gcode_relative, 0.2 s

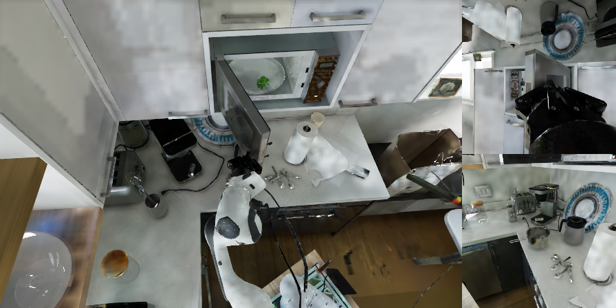R 523 -17 607, 67 -66 -35, 70 71 1, 0. Camera 115 309 1439, 45 -28 -85, -53 -85 0

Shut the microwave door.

G91 G1 X-2.8 Y-25.3 Z0.0 A-0.2 B0.0 C1.1 S0.2
